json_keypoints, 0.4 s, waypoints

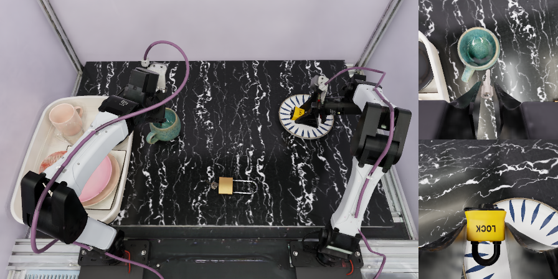R 448 -278 86, 26 89 -38, 95 -29 -5, 47. L 367 179 213, 70 -12 -71, -18 -98 0, 18. Camera -176 11 962, 51 2 -86, 1 -100 -2
{"right": {"points": [417.4, -385.0, 132.3, 415.9, -268.4, 88.1, 480.2, -288.3, 84.9]}, "left": {"points": [283.1, 194.2, 297.9, 363.2, 160.7, 212.9, 370.0, 197.9, 213.1]}}

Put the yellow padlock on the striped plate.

{"right": {"points": [422.6, -393.0, 116.6, 443.0, -283.0, 71.4, 466.3, -290.6, 70.0]}, "left": {"points": [306.2, 257.9, 307.6, 378.8, 250.9, 211.7, 379.4, 270.9, 212.8]}}
